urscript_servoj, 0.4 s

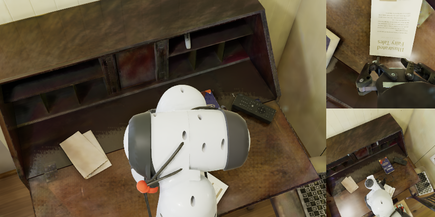R joints -26 10 9 -156 -35 167 -22, 374 -90 -9, 0 -10 -100, -64 77 -7, 80. Camera -158 84 1198, 53 -17 -83, -32 -95 -1
servoj([-0.4589, 0.1794, 0.1609, -2.7305, -0.6157, 2.9101, -0.3806])
rq_move(22)

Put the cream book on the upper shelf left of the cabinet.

servoj([-0.4393, 0.1218, 0.0720, -2.8038, -0.8358, 2.8449, -0.2890])
rq_move(23)
